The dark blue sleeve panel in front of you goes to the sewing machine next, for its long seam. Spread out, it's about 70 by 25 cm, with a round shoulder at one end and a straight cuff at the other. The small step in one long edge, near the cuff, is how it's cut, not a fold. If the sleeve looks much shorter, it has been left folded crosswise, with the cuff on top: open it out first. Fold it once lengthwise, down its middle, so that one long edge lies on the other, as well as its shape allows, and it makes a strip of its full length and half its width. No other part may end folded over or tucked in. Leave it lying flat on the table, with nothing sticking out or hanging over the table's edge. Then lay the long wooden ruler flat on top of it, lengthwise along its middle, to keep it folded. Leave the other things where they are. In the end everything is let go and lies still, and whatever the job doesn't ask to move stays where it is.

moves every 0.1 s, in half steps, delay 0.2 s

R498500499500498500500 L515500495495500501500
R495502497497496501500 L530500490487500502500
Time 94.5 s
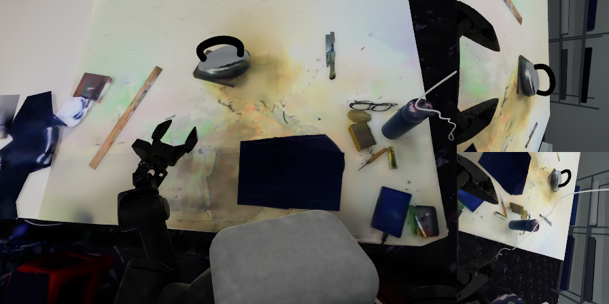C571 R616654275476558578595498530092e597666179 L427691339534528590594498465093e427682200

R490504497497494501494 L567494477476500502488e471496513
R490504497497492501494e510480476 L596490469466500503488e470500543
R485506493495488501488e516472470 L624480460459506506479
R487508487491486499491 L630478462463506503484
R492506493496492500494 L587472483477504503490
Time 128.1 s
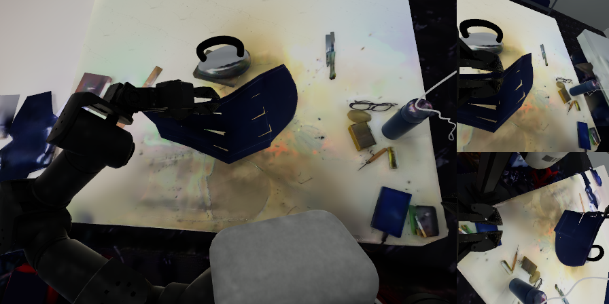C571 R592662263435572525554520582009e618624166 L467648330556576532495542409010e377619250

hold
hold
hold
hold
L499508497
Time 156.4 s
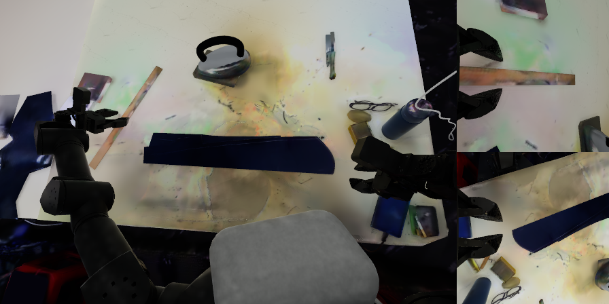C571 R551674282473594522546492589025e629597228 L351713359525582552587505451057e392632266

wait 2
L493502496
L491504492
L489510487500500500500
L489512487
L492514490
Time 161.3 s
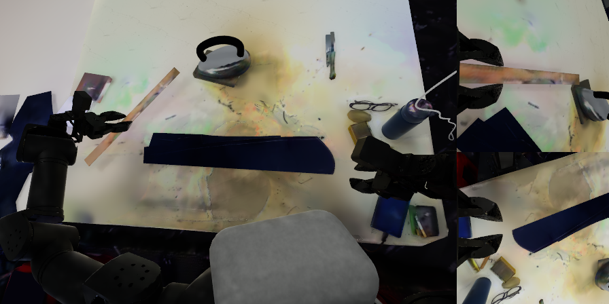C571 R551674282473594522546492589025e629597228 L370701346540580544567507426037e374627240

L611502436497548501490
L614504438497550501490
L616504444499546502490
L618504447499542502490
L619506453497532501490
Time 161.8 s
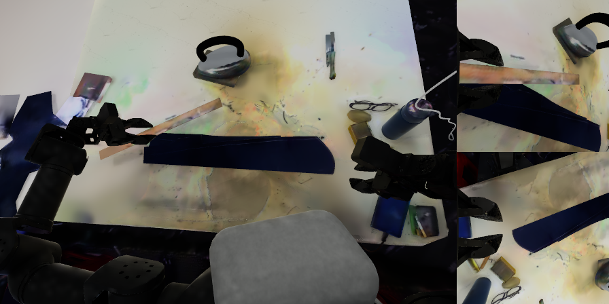C571 R551674282473594522546492589025e629597228 L399700331554581523530507405037e371622234

L624508458498522499490
L627510464500520500490
L627512464499520502490e511542509
L630510471498520499490e517560515
L634508471499520497490
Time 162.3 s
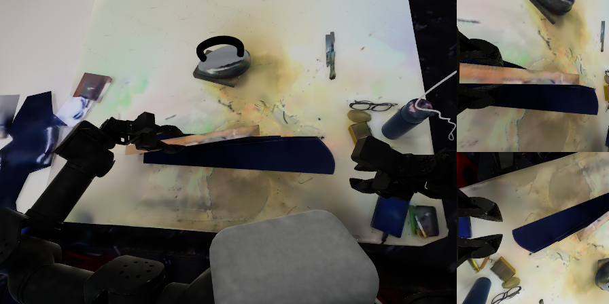C571 R551674282473594522546492589025e629597228 L429703321556582510509506401037e372625235

L622508475499518497490
L613508475499516497490
L579506482501512498490
L553502485501508498490
L521500496
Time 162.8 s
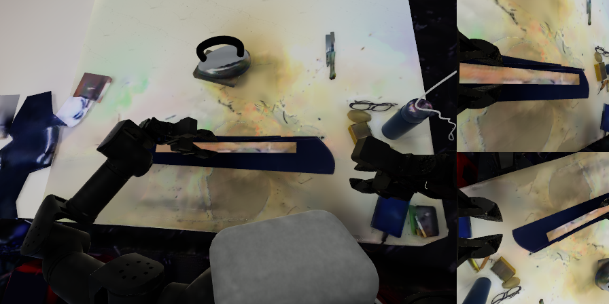C571 R551674282473594522546492589025e629597228 L456705315558582501495506400037e377637240

L510500499
hold
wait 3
L498512499495502501490
L498526499493504500490
L500530500496504500490
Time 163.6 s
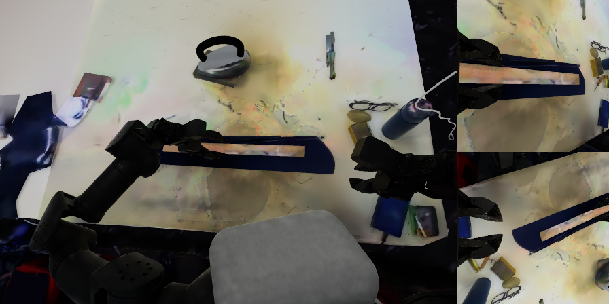C571 R551674282473594522546492589025e629597228 L459706314557582499493504400037e379640242

L500528500495502501490
L500522500
L500518500
L500510500
L501506498
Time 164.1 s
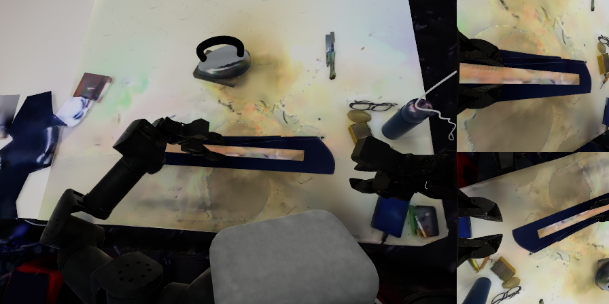C571 R551674282473594522546492589025e629597228 L459712315557582496491501400037e381643243

hold
hold
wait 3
L500500500500500500518
L500500500500500500518
L500488500500500500515
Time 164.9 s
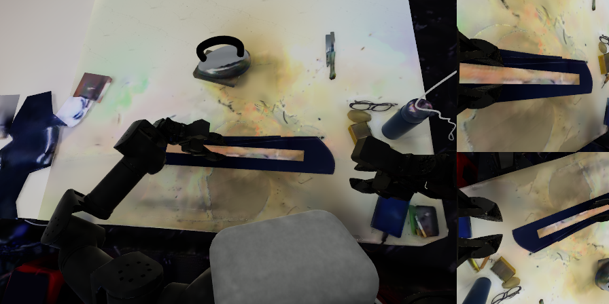C571 R551674282473594522546492589025e629597228 L459713315557582496491501400038e381643243

L500476500500500500507
L489448498
L480428498
L450420493
L426420483
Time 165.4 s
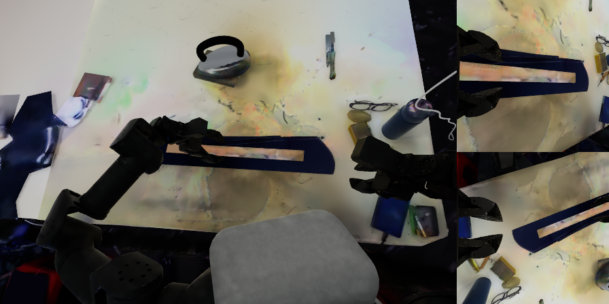C571 R551674282473594522546492589025e629597228 L457705313557582495491500400053e378637241

L410424479
L409426476
L417436478
L424444482
L446462489
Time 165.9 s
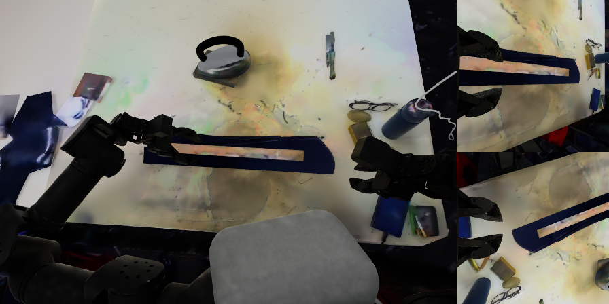C571 R551674282473594522546492589025e629597228 L437685307558581495490501400053e370617233

L464476494
L484490495
L492498498
hold
hold
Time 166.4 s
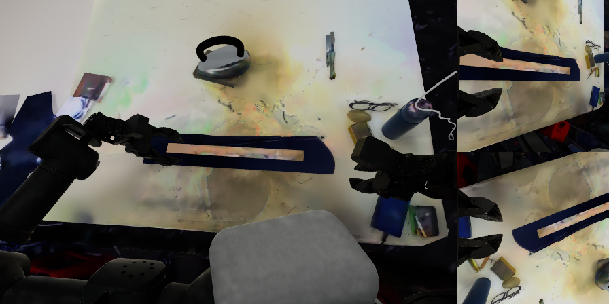C571 R551674282473594522546492589025e629597228 L431680306557582496491501400053e369606229

hold
hold
hold
hold
hold
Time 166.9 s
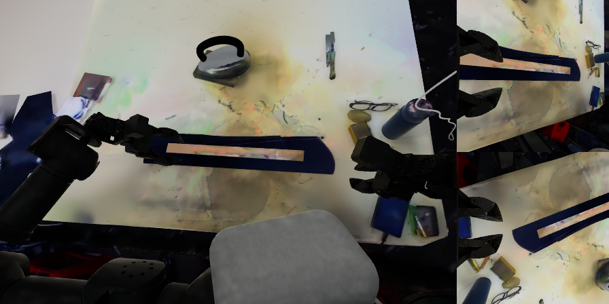C571 R551674282473594522546492589025e629597228 L431680306557582496491501400053e369606229

hold
hold
hold
hold
hold
